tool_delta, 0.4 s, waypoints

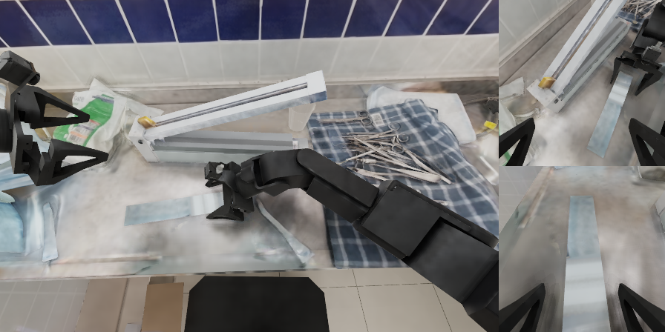R -90 475 192, -82 56 -12, -13 2 99, 77. L -264 285 227, 60 67 44, 59 0 -81, 99. Base. Camera 503, -1 86 51, 100 1 0

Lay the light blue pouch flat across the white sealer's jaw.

R507501503500501499499 L500500500500500500500
